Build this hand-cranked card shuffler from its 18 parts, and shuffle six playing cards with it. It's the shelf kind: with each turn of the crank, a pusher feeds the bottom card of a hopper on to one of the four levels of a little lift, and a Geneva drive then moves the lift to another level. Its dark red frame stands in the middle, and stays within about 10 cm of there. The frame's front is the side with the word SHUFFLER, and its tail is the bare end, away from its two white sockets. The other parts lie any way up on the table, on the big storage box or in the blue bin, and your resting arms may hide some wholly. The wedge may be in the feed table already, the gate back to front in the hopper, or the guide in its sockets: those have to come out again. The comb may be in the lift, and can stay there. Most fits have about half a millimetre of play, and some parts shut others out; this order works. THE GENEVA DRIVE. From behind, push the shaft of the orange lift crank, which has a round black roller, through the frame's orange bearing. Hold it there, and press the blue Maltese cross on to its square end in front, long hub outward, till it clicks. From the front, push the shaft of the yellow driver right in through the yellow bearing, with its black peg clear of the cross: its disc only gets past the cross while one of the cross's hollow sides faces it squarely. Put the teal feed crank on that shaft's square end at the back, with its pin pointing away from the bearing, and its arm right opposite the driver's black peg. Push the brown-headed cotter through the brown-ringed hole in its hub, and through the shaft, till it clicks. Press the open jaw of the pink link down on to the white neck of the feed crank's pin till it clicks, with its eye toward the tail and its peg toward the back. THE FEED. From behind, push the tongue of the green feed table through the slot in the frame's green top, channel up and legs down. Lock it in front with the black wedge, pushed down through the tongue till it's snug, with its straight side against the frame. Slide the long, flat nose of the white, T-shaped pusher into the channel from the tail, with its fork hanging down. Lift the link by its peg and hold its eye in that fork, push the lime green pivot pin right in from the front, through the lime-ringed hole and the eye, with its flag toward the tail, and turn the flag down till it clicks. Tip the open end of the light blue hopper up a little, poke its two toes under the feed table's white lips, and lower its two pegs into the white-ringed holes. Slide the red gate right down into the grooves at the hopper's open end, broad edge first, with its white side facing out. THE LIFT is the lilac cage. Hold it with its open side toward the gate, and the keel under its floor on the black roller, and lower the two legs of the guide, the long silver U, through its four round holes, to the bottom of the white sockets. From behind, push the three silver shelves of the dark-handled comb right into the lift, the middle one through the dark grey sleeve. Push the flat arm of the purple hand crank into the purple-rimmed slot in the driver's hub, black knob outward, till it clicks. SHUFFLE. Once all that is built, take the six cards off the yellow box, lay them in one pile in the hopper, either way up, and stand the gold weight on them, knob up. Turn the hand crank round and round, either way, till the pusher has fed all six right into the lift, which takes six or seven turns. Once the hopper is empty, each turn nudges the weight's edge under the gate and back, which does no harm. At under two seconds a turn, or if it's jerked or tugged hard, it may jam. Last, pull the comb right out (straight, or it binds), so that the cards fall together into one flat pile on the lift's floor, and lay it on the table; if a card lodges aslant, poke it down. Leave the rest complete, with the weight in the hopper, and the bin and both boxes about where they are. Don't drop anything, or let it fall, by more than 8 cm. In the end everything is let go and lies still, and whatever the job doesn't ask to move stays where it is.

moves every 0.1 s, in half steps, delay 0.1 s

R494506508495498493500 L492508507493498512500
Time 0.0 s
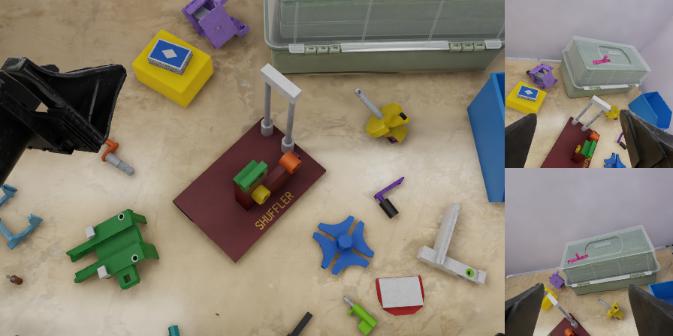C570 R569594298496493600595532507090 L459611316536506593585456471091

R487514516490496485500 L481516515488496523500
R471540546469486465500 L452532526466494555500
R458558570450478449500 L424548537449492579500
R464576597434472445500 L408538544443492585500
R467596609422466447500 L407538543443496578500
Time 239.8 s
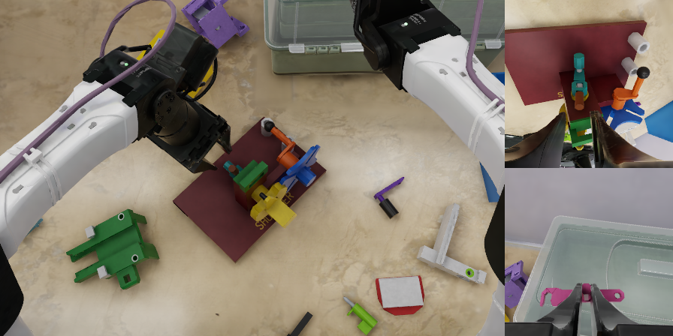C570 R531649388481523596598502519010 L486684322516597519563475574029

R502504492493500496490
R502502492495500497490
R504500493
R503496495
R502492496
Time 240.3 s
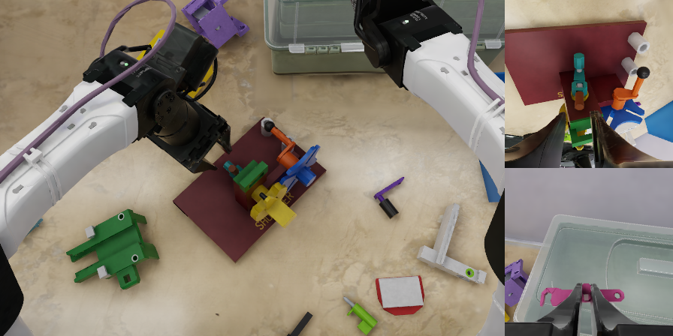C570 R531650387482525595598502518010 L486684322516597519563475574029

R501490498
R501488498
R501490498
R501490498
R501492498
R501492498
R501492498
R501492498
R501492498
R501492498
R501494498
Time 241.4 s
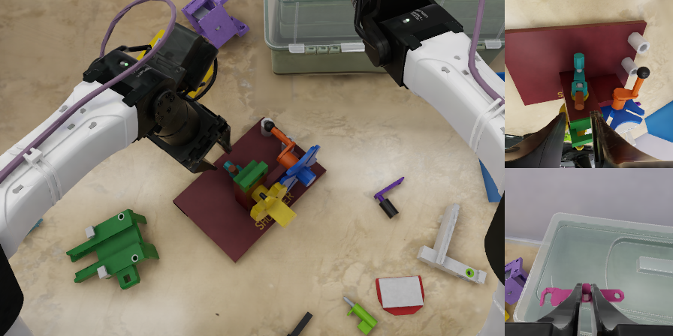C570 R532649387482526595598502518010 L486684322516597519563475574029

R500496500
hold
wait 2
R496496486 L497492496
R494490472 L495482493497502501500
R488474430496494498490 L500456484503516495500
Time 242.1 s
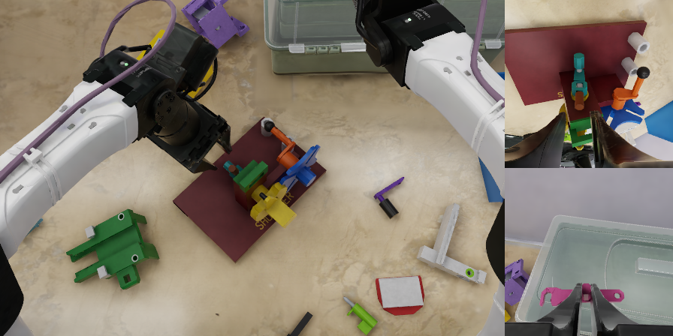C570 R532648387482525595598502518010 L486684322516597519563475574029

R481468390493490496490 L505430473508530489500
R458474353489476494490 L522416464527564476500
R440482336488464493490 L536406454545592463500
R431508332487450491490 L541424449561608458514
R427532332484442487490 L545452449567612459514
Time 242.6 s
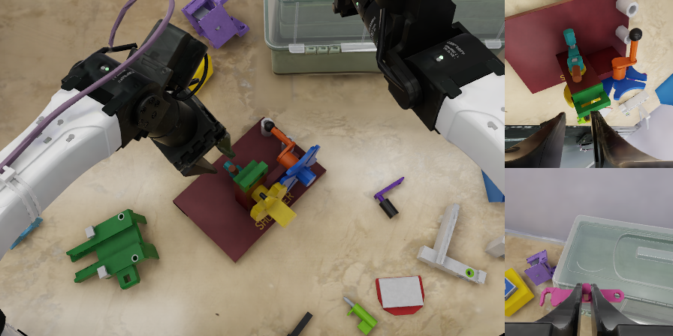C570 R529633365474521594596503527010 L488676317531593521576462553031

R419558332483432484490 L544478456575608461510
R414568330483424484490 L544488460582606462500
R412580329483416484490 L542490459589604461500
R413588327486412484490 L542482459594602459500
R415596328490408485490 L540480458601598459500
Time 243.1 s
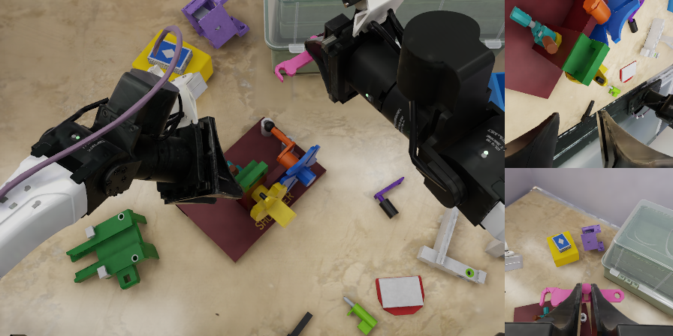C570 R517632334441523578580500560010 L491679305561576522579440488043

R416604326493406487490 L537482456604596458500
R423616334496406491490 L531484451608592458500
R426618341500408496490 L527484449613588458500
R434624360504414502490 L521484443613582458500
R438628374508420506490 L517484439613578458500
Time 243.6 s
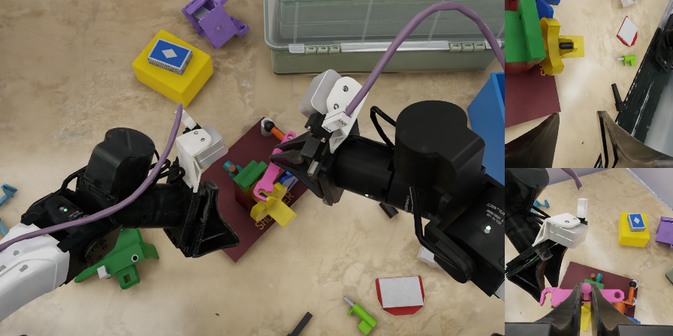C570 R506648305412527539541499591010 L493685294583553516545450426043

R450634398509432509490 L511484440602570461500
R458634417510440510490 L507488440592562463500
R470636437510452510490 L508484455572548471500
R482638445509462509490 L508484464556536476500
R499642447506470506490 L513474480540524480500
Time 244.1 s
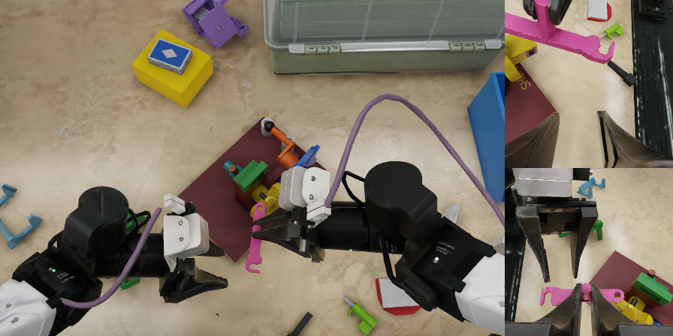C570 R500673290403524510510498599010 L491690282594534505510486402043

R510644447504476505490 L511474488528518486500
R517626450502482501490 L510474494520512488500
R522604455500486500490 L510478494515510490500
R516562466501488503490 L508480493511510492500
R513542471501490503490 L506484492508508493500
